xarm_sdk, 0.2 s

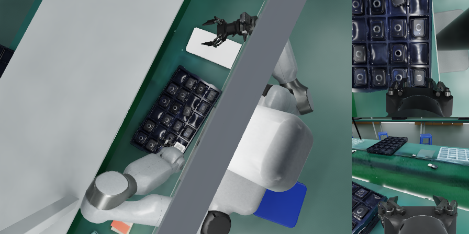R 299 -452 202, 75 32 -58, 37 -93 -3, 89. L 188 115 115, 1 0 -100, -99 12 -1, 46. Camera 208 25 1480, 3 -6 -100, -90 -43 0
right.set_servo_cartesian([299.2, -451.9, 202.4, -177.0, -54.8, 19.1])
right.set_gripper_position(850)
left.set_servo_cartesian([187.8, 115.3, 115.5, -179.3, -0.2, -97.1])
left.set_gripper_position(437)

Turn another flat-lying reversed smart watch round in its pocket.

left.set_servo_cartesian([181.7, 118.4, 112.6, -179.6, 0.0, -97.2])
left.set_gripper_position(423)
